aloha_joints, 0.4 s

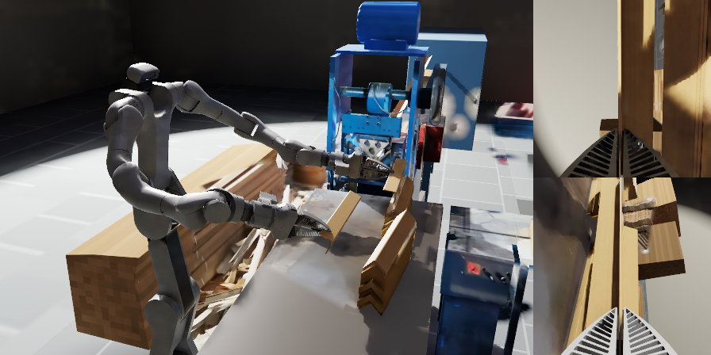R joints -47 -52 -17 -55 -19 44 37, 512 -340 190, 78 53 -35, 41 -1 91, 4. L joints 36 42 64 -81 23 32 4, 629 247 181, 100 -2 -10, -10 0 -100, 3. Base. Camera 790 -1663 840, -31 89 -34, 95 33 0
[0.621, 0.734, 1.113, -1.408, 0.406, 0.557, 0.073, 0.03, -0.822, -0.900, -0.302, -0.967, -0.329, 0.771, 0.643, 0.03, 0.000, 0.000, 0.000]

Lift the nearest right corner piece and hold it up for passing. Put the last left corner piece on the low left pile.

[0.601, 0.666, 1.119, -1.274, 0.406, 0.491, 0.126, 0.00, -0.819, -0.900, -0.304, -0.965, -0.329, 0.776, 0.643, 0.00, 0.000, 0.000, 0.001]
